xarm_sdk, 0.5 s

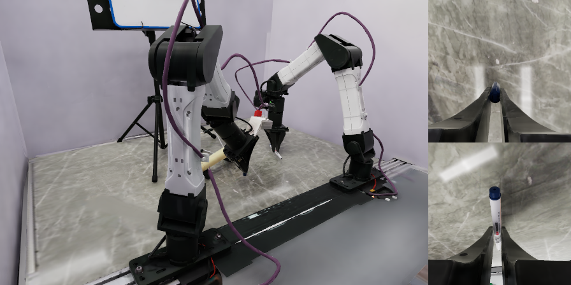R 300 -240 27, -2 3 -100, -43 -90 -2, 9. L 189 -2 57, -4 -66 -75, -100 5 1, 12. Camera -389 486 431, 78 -50 -37, -54 -84 1
right.set_servo_cartesian([300.0, -239.9, 26.9, -179.1, 1.8, -25.7])
right.set_gripper_position(86)
left.set_servo_cartesian([189.2, -2.1, 57.2, 179.3, -41.3, -92.4])
left.set_gripper_position(121)

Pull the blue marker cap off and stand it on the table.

right.set_servo_cartesian([296.0, -242.5, 17.6, -180.5, 1.2, -25.2])
right.set_gripper_position(0)
left.set_servo_cartesian([191.6, -8.3, 28.2, 179.4, -42.2, -93.1])
left.set_gripper_position(0)
